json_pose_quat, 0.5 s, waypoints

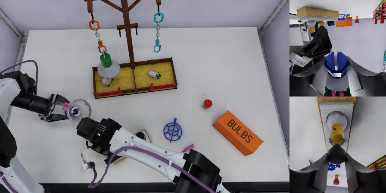R 209 44 88, 0 0 -100, 87 49 1, 32. L 314 235 126, -13 -81 -57, 98 -18 4, 36. Camera 68 -35 899, 37 2 -93, 0 -100 -2
{"right": {"position": [0.209, 0.044, 0.088], "rotation": [0.001, 0.506, 0.862, 0.003], "gripper": 0.032}, "left": {"position": [0.314, 0.235, 0.126], "rotation": [0.309, 0.689, 0.559, -0.342], "gripper": 0.036}}

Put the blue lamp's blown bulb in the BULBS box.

{"right": {"position": [0.210, 0.042, 0.078], "rotation": [0.004, 0.506, 0.863, 0.003], "gripper": 0.000}, "left": {"position": [0.315, 0.236, 0.127], "rotation": [0.311, 0.688, 0.562, -0.339], "gripper": 0.000}}
